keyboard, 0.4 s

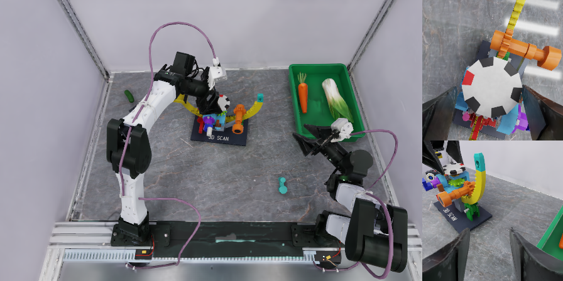R 263 749 442, -63 -15 76, 77 1 64, 48. L -8 770 581, 83 54 13, 19 -5 -98, 80. Camera 948, -4 88 48, 100 4 0

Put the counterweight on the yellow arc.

R> a14 f13 w23 k16 e2 j3 z6 L> a9 r25
